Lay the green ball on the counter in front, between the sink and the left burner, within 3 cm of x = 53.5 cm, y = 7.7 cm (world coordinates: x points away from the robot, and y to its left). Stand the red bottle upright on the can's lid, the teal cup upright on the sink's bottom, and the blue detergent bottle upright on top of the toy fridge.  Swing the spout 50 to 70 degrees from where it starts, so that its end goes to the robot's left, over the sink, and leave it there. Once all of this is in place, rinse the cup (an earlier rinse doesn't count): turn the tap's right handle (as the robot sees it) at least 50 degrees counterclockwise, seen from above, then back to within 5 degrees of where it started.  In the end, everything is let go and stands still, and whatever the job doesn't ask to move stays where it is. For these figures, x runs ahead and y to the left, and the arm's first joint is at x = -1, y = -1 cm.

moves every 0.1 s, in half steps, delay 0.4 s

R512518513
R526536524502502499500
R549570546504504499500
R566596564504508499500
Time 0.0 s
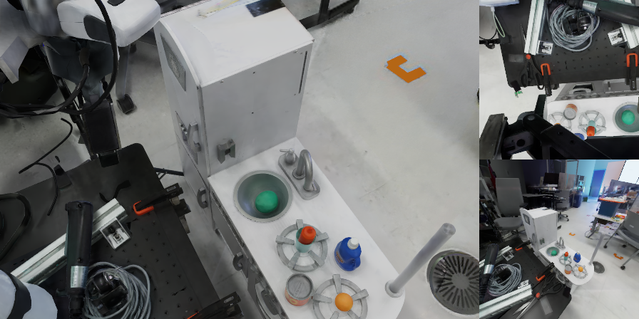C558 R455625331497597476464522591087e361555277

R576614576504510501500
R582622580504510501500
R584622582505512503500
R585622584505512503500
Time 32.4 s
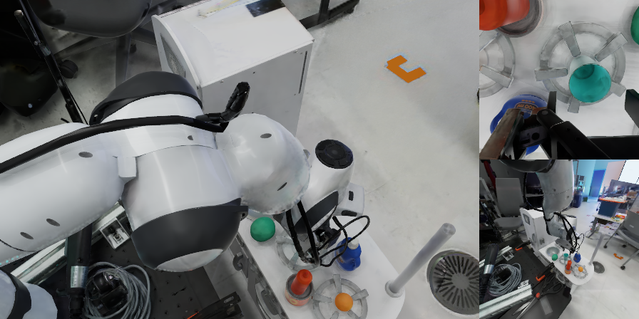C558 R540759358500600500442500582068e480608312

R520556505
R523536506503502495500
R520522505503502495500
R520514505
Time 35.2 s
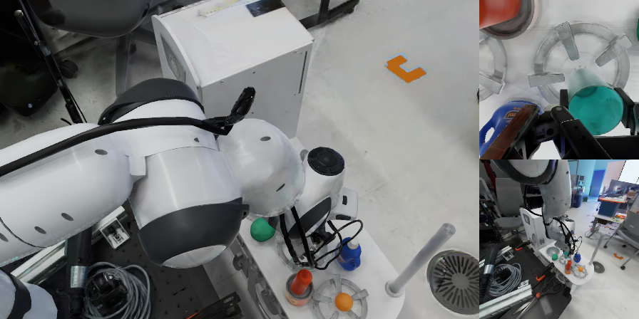C558 R541763359503600501441501581047e480611315

R481480491498502507490
R484480494
R489484497
R493490498
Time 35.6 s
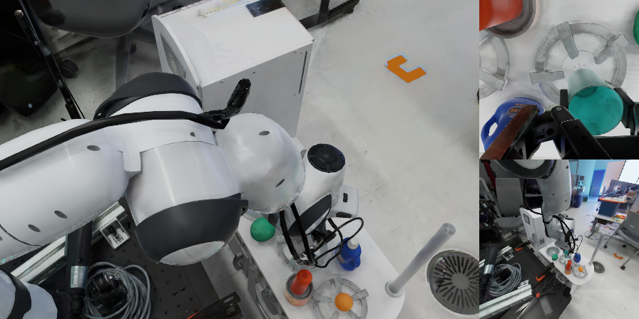C558 R540762359502600500442501581047e479609314

R496496499
hold
R501504502
R502504501
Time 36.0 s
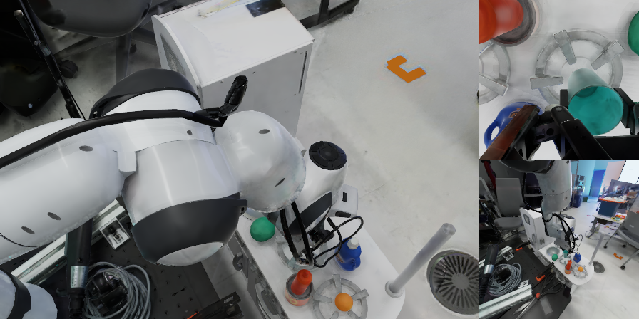C558 R538759358500600500442500582047e479607313

R502504501
R502504501
R502504501
R502504501
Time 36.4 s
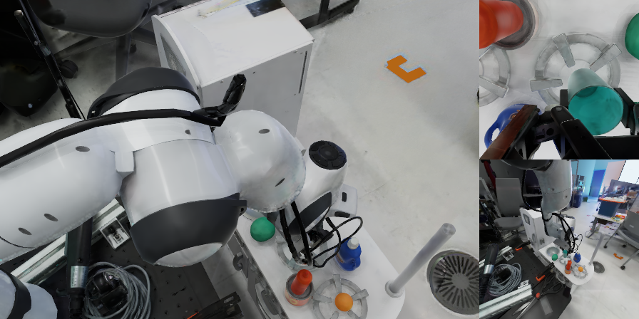C558 R537759358499600500442500582047e479606314

R502504501
R502504501
R492502529499508498490
R479500556499514498490
R477502557499514498490
R471500571499516498490
R468500576499518498490
R467500580499520498490
R477500559499514496490
R480502560497516497490
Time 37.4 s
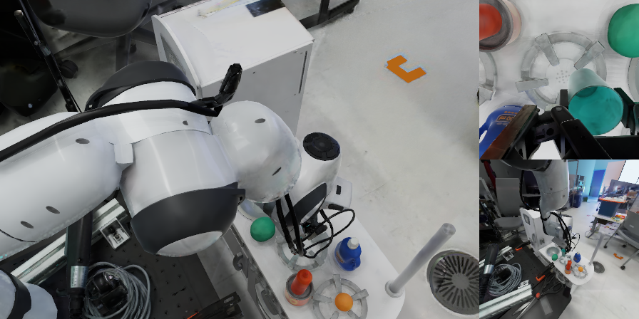C558 R533759365499600500448499585047e478606317

R479504562497520497490
R475506572497524497490
R483506557496518495490
R479518558496518495490
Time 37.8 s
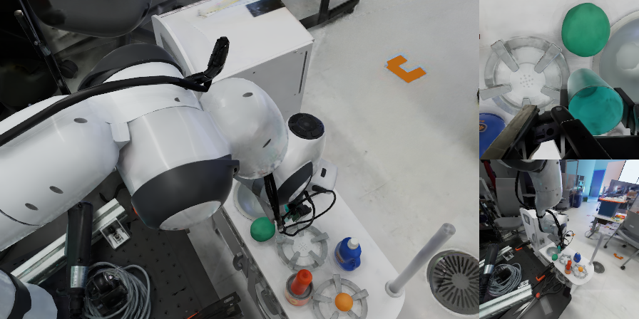C558 R527759377498600501455498590047e475606324

R476528559497522497490
R472534562499524496490
R477550557499520496490
R483564551498516494490
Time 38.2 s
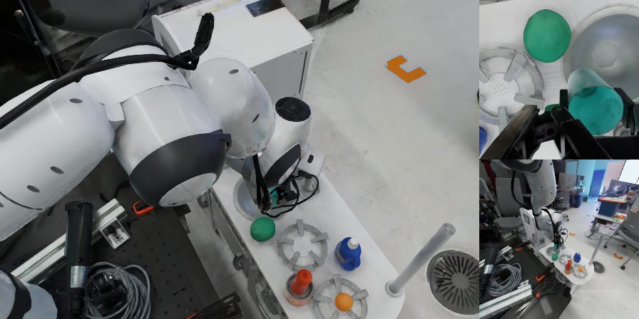C558 R521759386498600501465499594047e472606331

R496578537498510494490
R507588525500506494490
R516594518500502494490
R522594512502502493490
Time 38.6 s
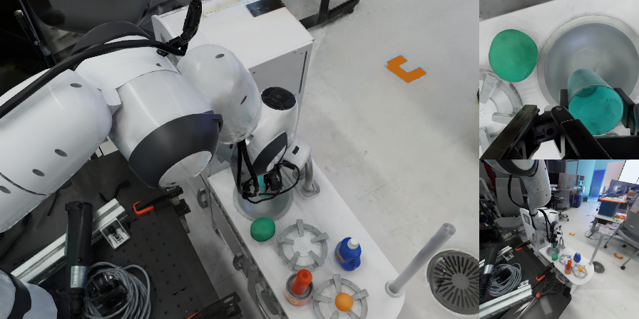C558 R514763394497600500475500597047e469610337

R524574512502500493490
R523564514502500493490
R523554514502500493490
R521550515502498493490
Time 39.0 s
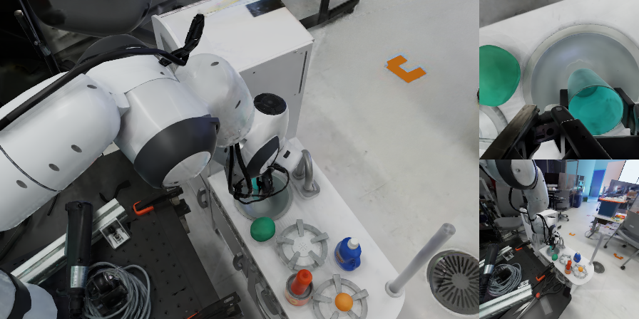C558 R512774396497600499477501597047e468619340

R518546513500498494490
R518538511501498496490
R518534511501498496490
R517530510501496496490
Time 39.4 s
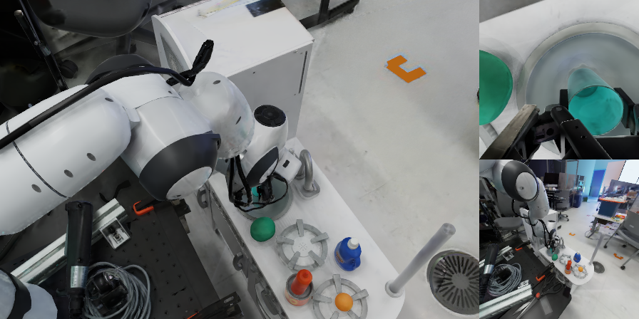C558 R513782396497600499478500598047e468627341

R515530508501496496490
R512530507501496496490
R512530507501496496490
R513524509501496496490
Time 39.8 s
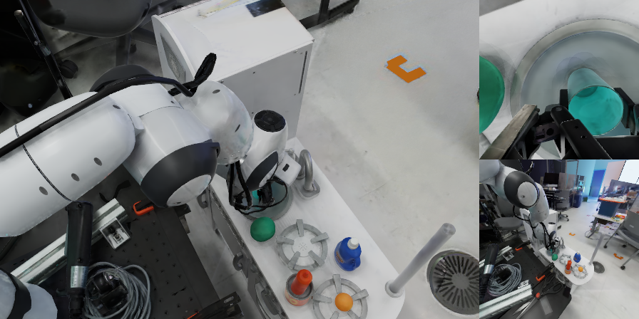C558 R514786396498600500479500598047e468632341

R513518509501494496490
R513512509499494496490
R511510509499494496490
R510508507499496496518
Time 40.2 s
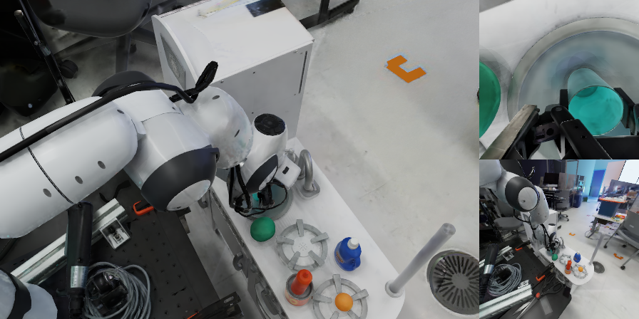C558 R514789396498600500480500598047e468634341

R510510505499496496518
R509508504499496496518
R507508502499496498512
R504504501
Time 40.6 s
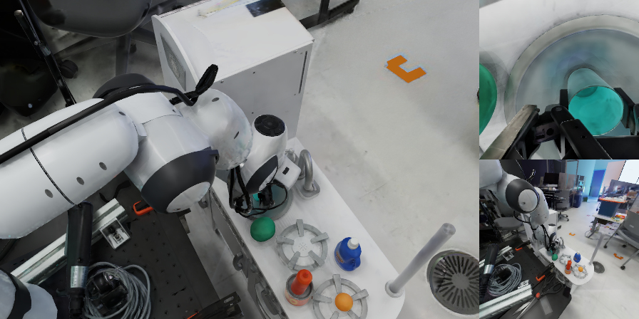C558 R514789397498600500479499598047e467636341

hold
hold
hold
hold
